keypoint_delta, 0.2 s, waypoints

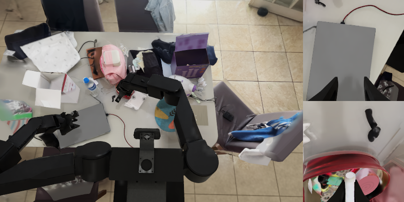R -188 1119 453, -27 95 15, -84 -31 45, 11. L -410 961 199, 38 90 20, 48 -1 -88, 34. Camera 1172, 0 95 32, 100 0 0

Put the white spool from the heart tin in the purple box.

R504489498496498503504501499 L500500500503500496498500504
